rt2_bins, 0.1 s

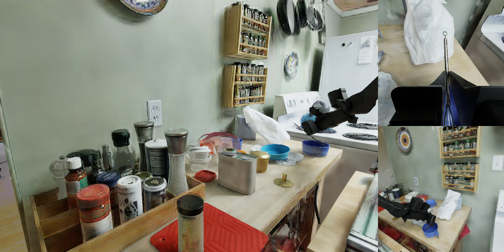R 340 -240 106, 78 -30 -54, -29 -95 12, 4. Camera 41 759 316, 74 -64 -21, -65 -76 -1

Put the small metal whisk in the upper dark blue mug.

0 128 128 124 128 128 128 255
